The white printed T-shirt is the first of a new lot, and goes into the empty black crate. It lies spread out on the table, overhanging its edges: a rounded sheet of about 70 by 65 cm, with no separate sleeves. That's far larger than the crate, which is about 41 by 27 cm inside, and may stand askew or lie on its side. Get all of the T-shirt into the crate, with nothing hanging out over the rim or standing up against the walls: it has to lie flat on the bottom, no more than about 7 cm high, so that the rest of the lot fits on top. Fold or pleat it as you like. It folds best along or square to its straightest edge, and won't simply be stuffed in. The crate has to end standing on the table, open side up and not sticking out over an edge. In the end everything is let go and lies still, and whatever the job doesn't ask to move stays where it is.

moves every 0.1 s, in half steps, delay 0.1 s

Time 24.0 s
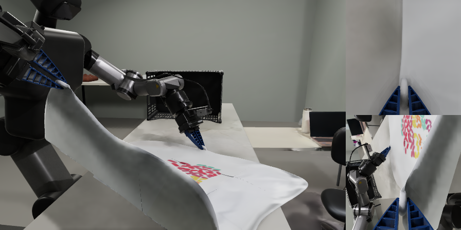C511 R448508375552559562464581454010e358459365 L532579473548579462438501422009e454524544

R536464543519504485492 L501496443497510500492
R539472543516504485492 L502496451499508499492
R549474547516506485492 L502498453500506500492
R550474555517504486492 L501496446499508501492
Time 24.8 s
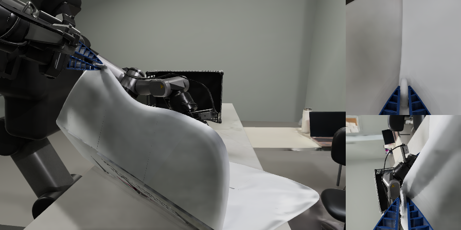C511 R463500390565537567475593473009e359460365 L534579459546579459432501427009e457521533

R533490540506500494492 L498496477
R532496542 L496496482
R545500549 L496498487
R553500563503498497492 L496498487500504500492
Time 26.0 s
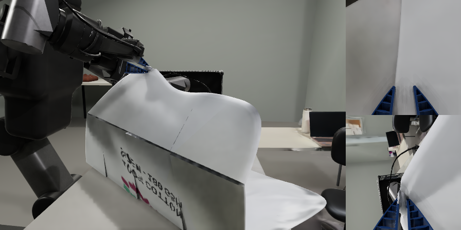C511 R489504415566536566475593474009e380464360 L534578455545578457431501428035e457521532

R546524559496498504492 L495480530497500491517
R546526556494498506493 L494468551497500486516
R540526550494498506493 L495466558497500483509
R524516533 L495480535499500490500
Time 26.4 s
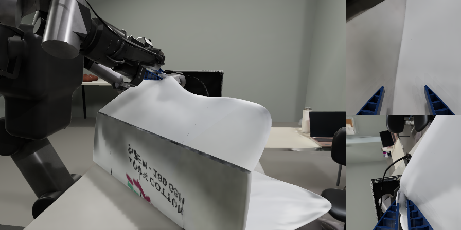C511 R498509425565541564472591470009e391465360 L533572463552573456431506428052e455523541

R514514523 L495484527497500491505
R512514519499500504493 L497480528496500490505
R511516520 L498482533497498491500
R510510519e518510502 L497484525499500493500
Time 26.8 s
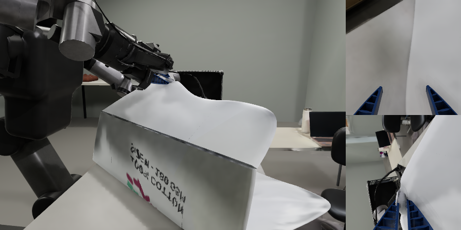C511 R501512428564543564470590469009e396466361 L533569468556570455432508428057e453524548

R508510514499498501493e516512502 L498486518499500493500
R507510513 L500490517
R505506511 L497492511499500496500
R504504510500500503493 L498492510
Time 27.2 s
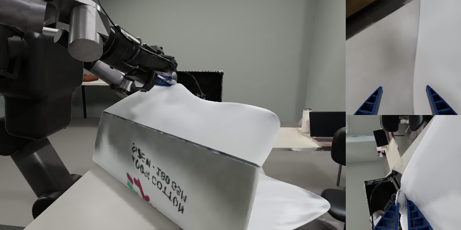C511 R503513430563544564470590467009e399467361 L532567472559567455432511427057e451525553

R504506510 L498492510499500496500
R504504513 L500490511
R503504511 L498492510499500496500
R500504508 L500494506
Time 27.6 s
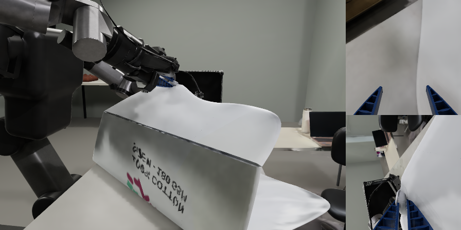C511 R504514431563545563469589467009e400467362 L532565474560565455432512427057e450525555

R498502507
R500502506
R500502506
R498502507
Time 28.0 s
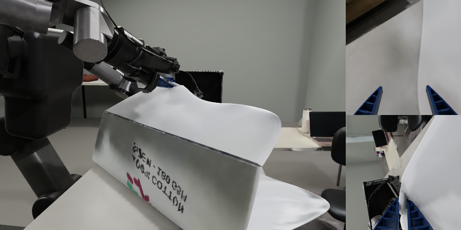C511 R504515431563545563469589467009e401467362 L532565474561565454432512427057e449525556

R499500504
hold
hold
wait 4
R511510511497500503493 L497484525500498492500
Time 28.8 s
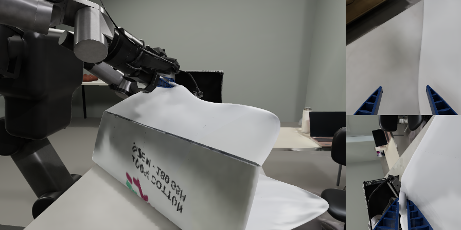C511 R503515431563545564469589467009e402467362 L532565474561565454432512427057e448525558

R521522524494500506493 L495468552500498483500
R526524530494498506493 L493466565500498480500
R526528527494498506493 L493468565500496480500
R525532523493500504493 L493468565503496480500
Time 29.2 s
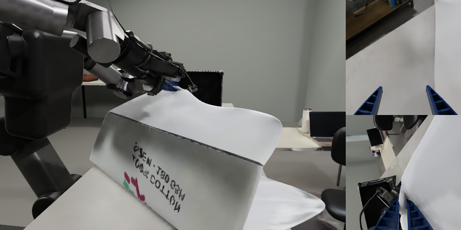C511 R508519437560550563465587464009e409467365 L531558486570556456436521426057e443526567

R524534522493500504493 L492468566505496479500
R517518512 L495482541503496486500
R518516513494500503493 L494484542504496487500
R524522516493502504493 L495474555505494482500
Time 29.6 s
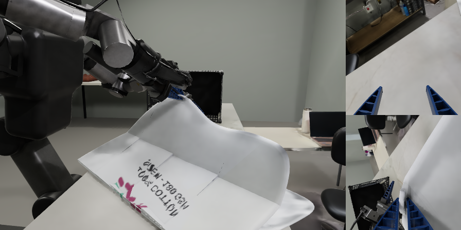C511 R511526440558555560462584461009e416467369 L530552496578548459441531425057e435526575

R525528523493500504493 L495470569505492479500e447510535
R518516513 L494486542503496489500
R517516512496500501493 L495484544506494489500
R520524512494502503493 L496474557509494483500
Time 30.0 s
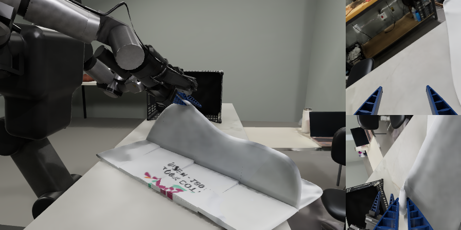C511 R514531444556559558459581458009e422466373 L530547506585539464449540424057e427527580

R522530517493500504493 L493472568509492480500
R515520510 L495486544506494489500e459522504
R514520509497500503492 L494486542507492490500e459528495
R515528510496502504492 L492478558509490489500
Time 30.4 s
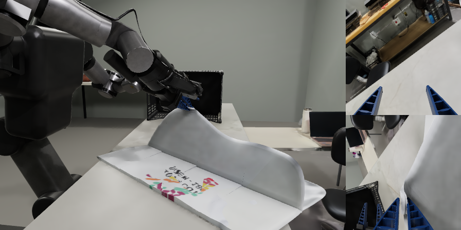C511 R518535447555562557457579455009e427466378 L529542517590531470458550424057e419528583

R515536513494502506492e529498530 L490476571513488485500
R510524507 L495486544509492492500e462522492
R506528503496500504492 L494488542509492494500e463530485
R514526506 L492478558510488490500
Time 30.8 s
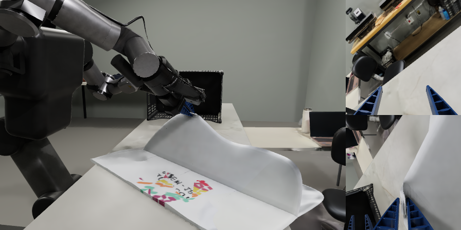C511 R519541449553565554454576453009e431467382 L527538528594526478466558426057e412531584

R515532510497500503492 L489476572516486488500
R508522506 L492488544510492493500
R508520506496500501492 L492486544511490495500e471528478
R511526506496500501492e518504521 L489478558516486493500e467536471
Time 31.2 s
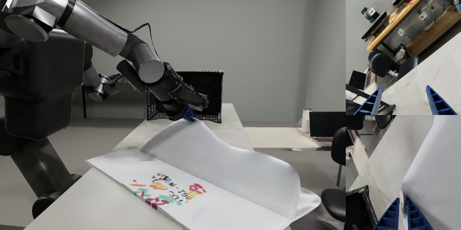C511 R521546451551567553453574452009e434469385 L526533539597521487476568431057e406533583

R513530510497500503492 L488478571513484493500
R511516503 L492488544509490494500
R508518503497500500492 L491488542511490497500e479520478
R511526506496500501492 L486480555514486495500e476526473
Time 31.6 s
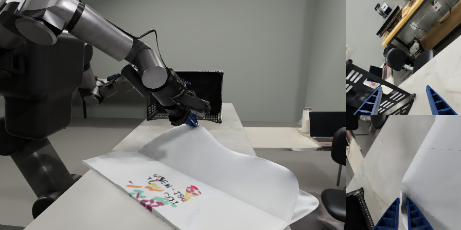C511 R523551453550569552452572451009e437471389 L524530549598518498485575436057e400537579

R511530509 L486476566514484495500
R511532506497500503492 L483480566514484497500
R510534504496500504492 L482478568517484497500
R510528507 L484482558514486500500
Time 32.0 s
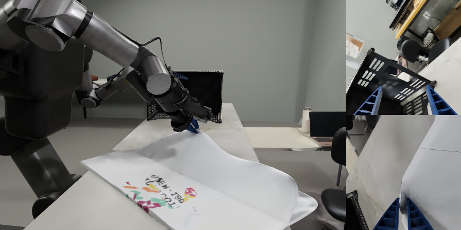C511 R524558454548572550450569448009e440475392 L521524563599514510494583444057e397540576

R508528506499500501504 L481482558514486503500
R508534503497500503500 L478476563517484503500e496508490
R507526504496500501490 L481482552514486503500e499516479
R507520504497500500514 L481482549510486504500
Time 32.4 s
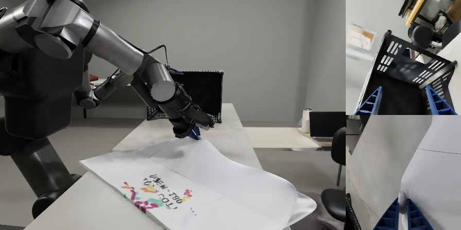C511 R525564455546574549449567447009e442478395 L517520575597514522498588453057e395541575

R507520502497500500512 L476476556513486507500
R507518502499500501509 L476476556515486507500
R503502500499500499531 L475478555514486509500e509502497
R501486496499498496530 L475478555513486510500e513504496
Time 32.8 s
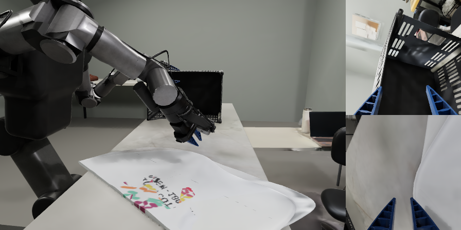C511 R526568456546575548448566446025e443480397 L513517584594516532497592461057e395540576

R490460484493490493523 L481480541507488504500
R485438473489482486508 L488486528506492503500
R485434473489482486500 L491492520504496504500
R482436473489482486500 L491492520504496504500
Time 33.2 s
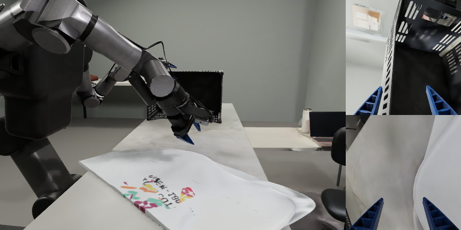C511 R523560453546575548457566438053e441474393 L509513592590518539496594466057e397540577

R482436473489480486500e467470457 L490492518504494504500
R485438473490484487500e467480457 L491494517501494504500e508500500
R493456487496492490500 L496494510
R493466490496492493507 L498496507501498501500
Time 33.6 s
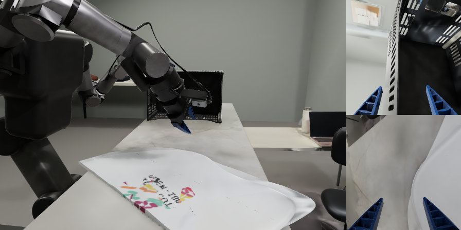C511 R518549448546575547471563428053e435468386 L507511596588519543495595468057e398538578

R492466489494490491507 L497500508
R495464486494492491500 L497498508
R496470490497494494500e483502480 L496500507501498501500
R500474492497494494500e488508481 L497500506
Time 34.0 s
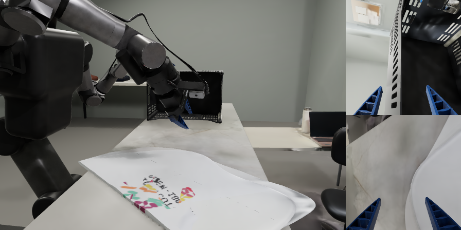C511 R516544446546575547478561424060e432466383 L506510597588519544495595469057e398538579

R499480493499496496500 L497502506
R497484494499496496500 L499502504500498503500
R500482494499496496500 L499500504
R502480493499496496500
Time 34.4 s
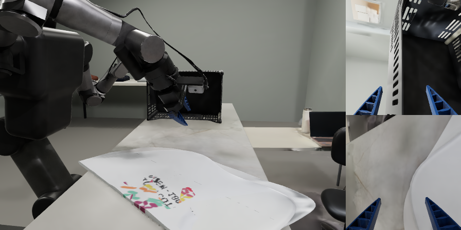C511 R515542445545575548481560423060e430466381 L506510598587520545494595469057e398538579

R500480494499498496500 L500500503
R501484496
R503490497e496506493
R504494496e497508494
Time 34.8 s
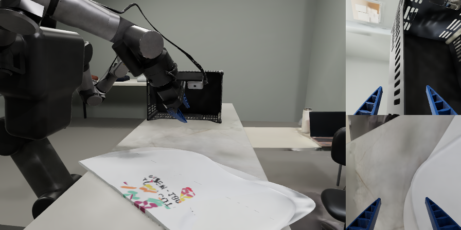C511 R514540444546575547482560422060e429466380 L506510599587519545495595469057e398537579

R504496499
R504496499
R504494499
R503496497
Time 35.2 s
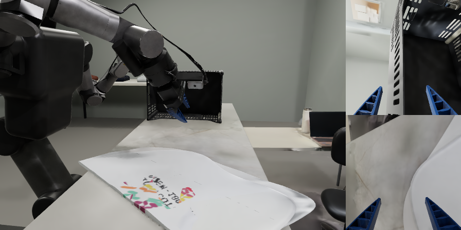C511 R514540444546575548482560422060e429466380 L506510599587520545494595469057e398537579

R503496497
hold
hold
hold
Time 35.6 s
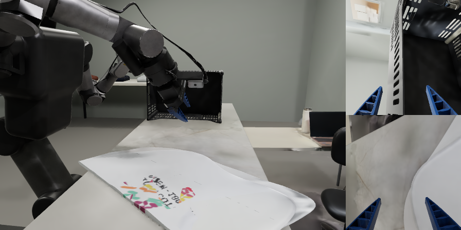C511 R515539444546575548483560422060e429466380 L506510599587520545494595469057e400537580

hold
L518502513500496503500
L539504526500494503500
L548502526500494503490
L542502520499496501490
L535500516499496501494
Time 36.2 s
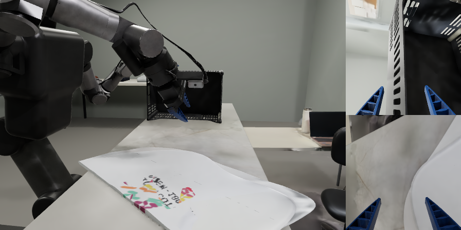C511 R515539444546575548483560422060e429466380 L514511604584522549493595468048e406535581

L520500509e511480517
L517498506500500500493e505478520
L515502507501500501493
L515504507499498501500
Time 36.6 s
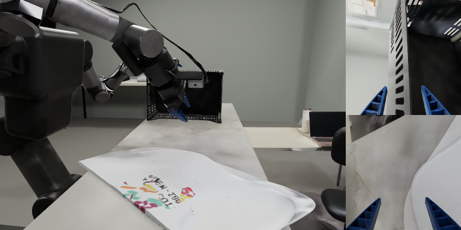C511 R515539444546575548483560422060e429466380 L518511606584523550493594468041e409532583

L515500504
L514498506e507482516
L514500506e504478518
L513502507500498500500
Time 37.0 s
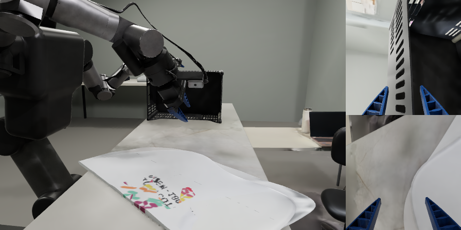C511 R515539444546575548483560422060e429466380 L521511607583523550493594467041e411530584

L510504504
L506498500
Le498488510
Le496490510
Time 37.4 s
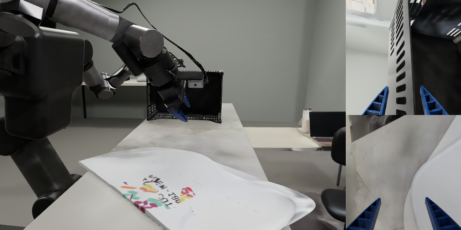C511 R515539444546575548483560422060e429466380 L522511608583523551494594466041e412529585

hold
hold
hold
hold
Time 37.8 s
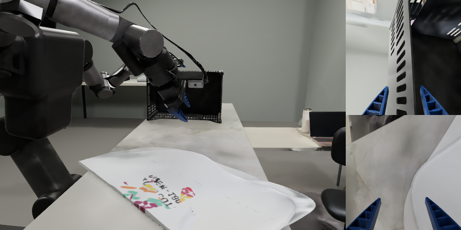C511 R515539444546575548483560422060e429466380 L522511608583524551494594467041e412528586

hold
hold
hold
L500500500500500500460
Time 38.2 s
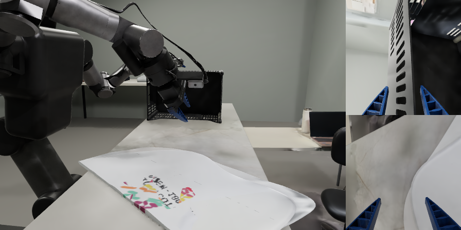C511 R515539444546575548483560422060e429466380 L522511608583524551494594467041e412528586

L500500500500500500460
L500500500500500500474
L500492500501500499490
L500492500501500499490
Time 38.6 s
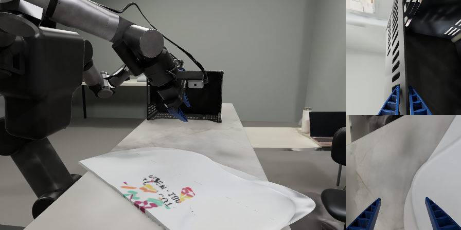C511 R515539444546575548483560422060e429466380 L522513608582525551493594466011e412528586

L500492500501500499490
L500494500
L501496499
hold
hold
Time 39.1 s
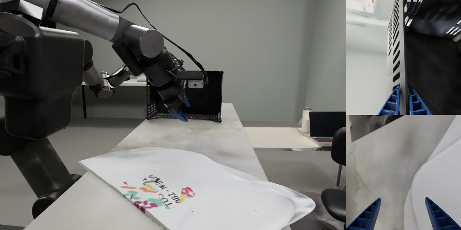C511 R515539444546575548483560422060e428466379 L522512608582524551493594467011e412528586

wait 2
R483494491496490487500 L501478496493506501490
R466488483492482477500 L502458493486512503490
R451488475491482473500 L500444492484516501490
R448486475491482473500 L497446491487516501491e494446537
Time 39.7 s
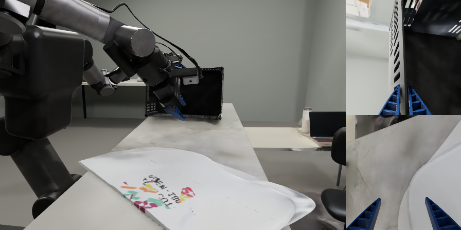C511 R510537441552570549499557418060e421465374 L522506606586529542488591461008e412523590

R444484476491480473500 L492464486489522503493e475452535
R447482477489480472500e430510456 L489476480491528503500
R445486475489480472500e427516459 L488478479493532501500
R445486478491482473500 L485478481493532498500
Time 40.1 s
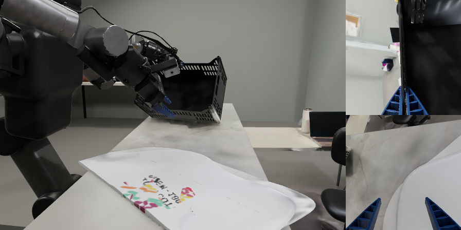C511 R501534436558564551520549415060e409465366 L521503601590536524477587457005e409517594

R445490475491482473500 L485476479493534498500
R447490477491482473500 L483480480493534498497e470486509
R447496474490484476500 L481482477493534498497
R445496475489484474500 L479484478493532498497
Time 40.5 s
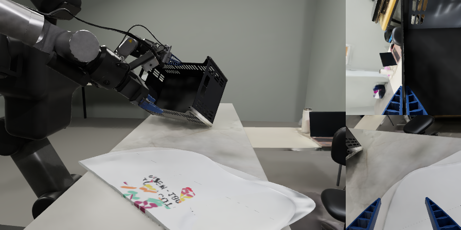C511 R489531431563554555544534417060e393466361 L517502593592539495461584463004e403515596

R448496475489486474500 L478484477493532498497
R448498475489486474500 L475486477493534501497
R449498477483490477500 L472488477493534501497
R466500483495490486500 L485484490496518499497
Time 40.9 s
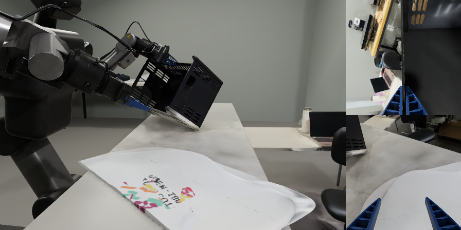C511 R479530426568548555557513419060e381466359 L511503587586542470450582472004e401513597

R466498483497488483500 L483486486494518500497e491480508
R461494480492486472500 L474488476494528500497e489472511
R448494472486486463500e422510509 L465492473493534501497
R455496480492490469500e439504509 L479492490494518500497
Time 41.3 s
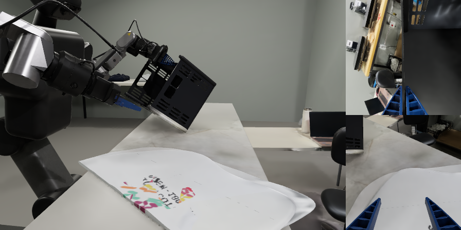C511 R474530423568546557562504422060e372466360 L506503582577543453444580481004e401510598

R452498477488492464500e435498513 L482490490494514500497
R450498471486494463500e435494516 L478490486496518499497e484470510
R450498468484496463500e436490517 L475490483496520501497e480462514
R462498470486500469500e450486518 L489494494496508501497
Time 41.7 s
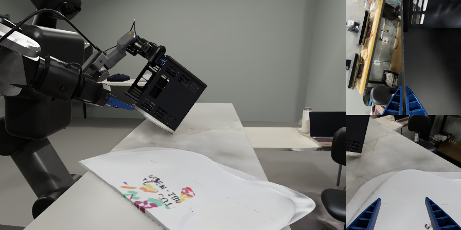C511 R468530422570541559567492426060e366466361 L501503578570544443440579488004e400506599

R468498470488502473500e457486516 L492496497497508500497
R472500474488502479500e466486514 L489492491496510499497e489478505
R476504481492502489500 L487492490494510500497e484470507
R483506491497500494500 L490494496496506501497
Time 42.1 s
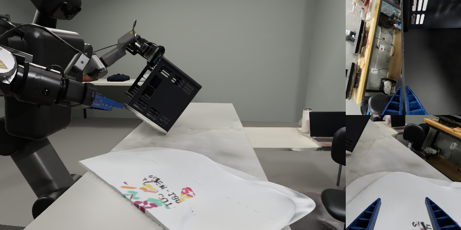C511 R463529418575535556565477427060e360464363 L499504576565544438439579492004e398502600

R487504496497500494500 L493494498496504499497
R489506494496500496500 L493492496496506499497
R487504496496500496500 L489494494496506501497e490474504
R487504496497500494500 L492492494497506500497e486468505
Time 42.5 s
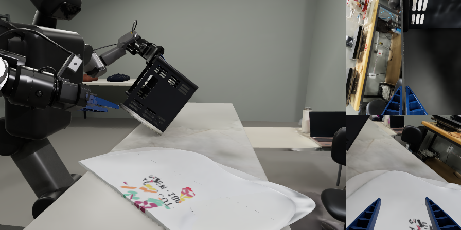C511 R461530417577533555564471429060e358463364 L497504575562544435438578495004e397500601

R493504498 L497494500
R496504501 L501492504
L501492504
L501492504
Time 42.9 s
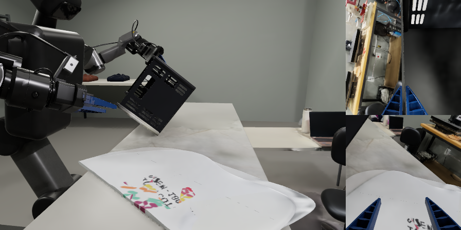C511 R460530416577532555563470429060e358463364 L496504575561545434438578496004e396497602

L503492503
L501492501
L500492500
L501494501
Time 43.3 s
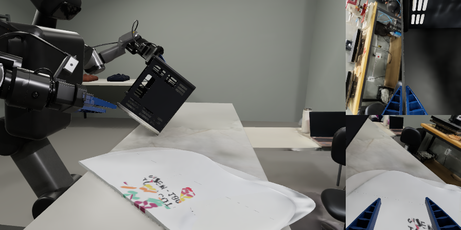C511 R460530416577532555563470429060e358463364 L496504575561544434438578495004e396497602

L501496501
hold
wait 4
R494502497499500499500 L521508502503494509497
R489502494496500496500 L545518504505488517497
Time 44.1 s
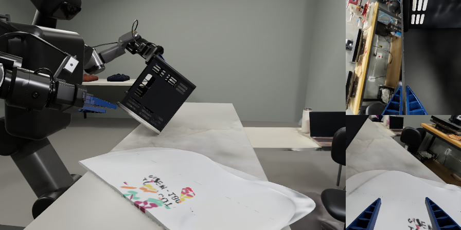C511 R459530417577532555563470429060e357463364 L497503575561544434437578494004e397495602

R485502493493500493500 L556530507512486521497
R483502491493498493500 L558534508515486524497
R482504490494498491500 L556538509521484524497
R483504486493500490500 L555540511525480526497
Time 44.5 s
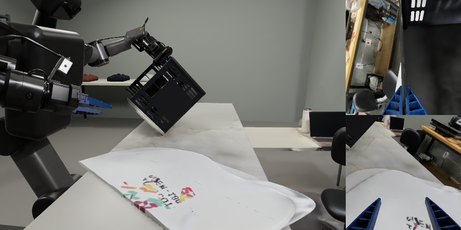C511 R456530416578530555563463431060e357461365 L509507576561556444428569491004e405485602

R482508487493500490500 L552542511528480526497
R482506490493498490500 L551542512529482524497
R482508490492498491500 L549546513529482524497
R482506490492498491500 L546550519532482525497
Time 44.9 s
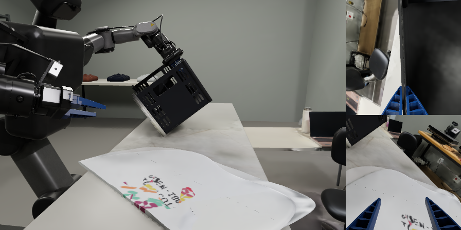C511 R453531413580526554560454435060e358459365 L522513576557575465419557490005e418464594

R482506490493500490500 L543556525535482525497
R480508488492498489500 L543562528535482525496
R479510490493498490500 L542566526534482523496
R479508487492498489500 L539570526535484522496
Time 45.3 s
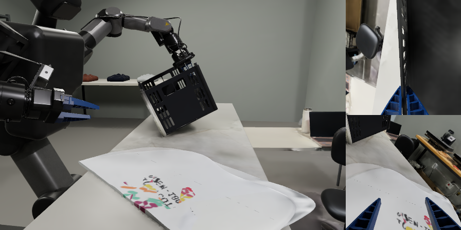C511 R449532412581522554556445438060e360458365 L534521578550586489413549489006e435450578

R480508488492498489500 L535572525534486520495
R479510490490498490500 L532570525529488519495
R479508490492498491500 L526566527525490517494
R479508490493498490500 L521564527522492514494
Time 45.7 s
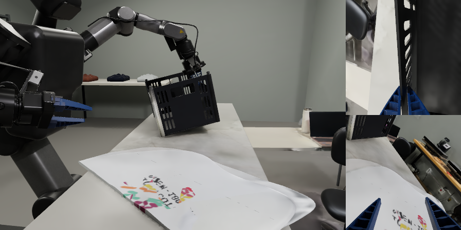C511 R445532410582519554552437442060e363458364 L544532579542591508410542489008e451454563

R487506493494500494500 L505542526515496510493
R490506496496500496500 L501538524513496510493
R492502494496498493500e520502495 L505536526513496510493
R493504496e523500495 L504530524511498509493
